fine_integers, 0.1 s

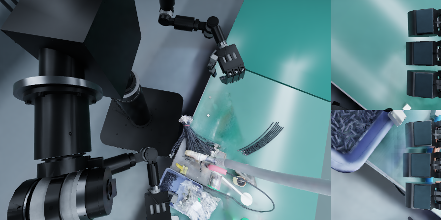R 295 -528 24, -5 9 -100, 32 95 7, 24, tips -111 -69 128, -97 -97 124, -73 -115 124, -51 -134 118. L 472 196 123, 0 13 -99, 93 -38 -5, 26, tips -112 68 129, -97 98 125, -75 118 126, -51 135 118. Base. Camera 255 -321 920, -6 31 -95, 98 19 0
29503,-52796,2366,-4945,-30395,-1180,2355,-11100,-6873,12802,-9718,-9680,12424,-7323,-11474,12408,-5086,-13357,11791,47238,19598,12306,-25190,-16891,-1030,2568,-11198,6848,12864,-9697,9789,12537,-7461,11808,12609,-5120,13540,11808,0,0,0

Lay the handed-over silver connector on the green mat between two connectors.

29475,-52770,2402,-4954,-30462,-1225,2283,-11088,-6870,12805,-9694,-9650,12411,-7289,-11424,12376,-5068,-13330,11781,47243,19588,12306,-25186,-16896,-1020,2531,-11246,6818,12883,-9659,9740,12513,-7428,11763,12591,-5083,13486,11787,-2,2,-5
